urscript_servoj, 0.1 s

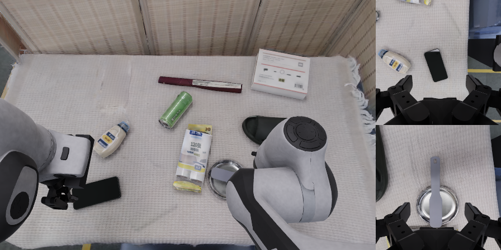R joints -2 -17 9 -160 4 143 64, 370 -204 162, 0 0 -100, -97 25 0, 85. L joints 0 -40 -1 -154 -1 113 46, 330 241 307, -1 -1 -100, -100 3 1, 85. Camera 212 -17 887, 39 1 -92, 1 -100 -1
servoj([-0.0262, -0.2920, 0.1646, -2.7866, 0.0780, 2.4953, 1.1088]) # right
rq_move(1) # right
servoj([-0.0069, -0.6956, -0.0133, -2.6854, -0.0179, 1.9784, 0.8024]) # left
rq_move(0) # left

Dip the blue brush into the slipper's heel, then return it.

servoj([-0.0274, -0.2846, 0.1640, -2.7789, 0.0772, 2.4933, 1.1090]) # right
